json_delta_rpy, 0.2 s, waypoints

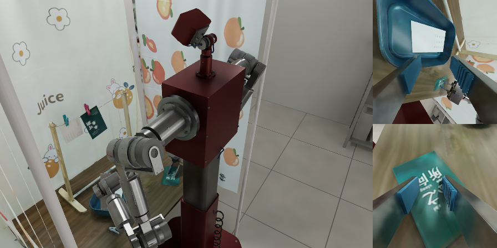R 253 -123 18, 2 69 -73, 100 -2 1, 36. L 336 218 147, 45 -51 -73, 48 -56 68, 46. Camera -437 756 1142, 46 -68 -58, -83 -56 0

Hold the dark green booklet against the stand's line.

{"right": {"position": {"x": -14.7, "y": -6.6, "z": -1.4}, "rotation": {"roll": -1.0, "pitch": 0.0, "yaw": 1.9}}, "left": {"position": {"x": 0.0, "y": -0.2, "z": 0.1}, "grip": 0.63}}
